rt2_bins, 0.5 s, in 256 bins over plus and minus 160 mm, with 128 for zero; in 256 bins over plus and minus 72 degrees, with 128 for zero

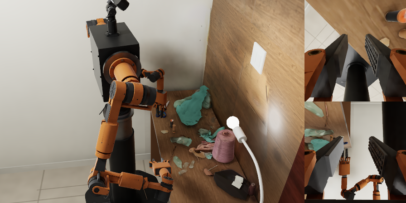R 152 -202 149, 15 85 -50, -99 17 0, 38. L 319 253 93, 0 0 -100, 61 -80 0, 25. Base. Camera -245 -1344 1359, 25 79 -56, 95 -30 0

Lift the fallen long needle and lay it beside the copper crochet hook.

0 128 128 128 128 128 128 113 128 128 128 128 128 128 162 118 118 128
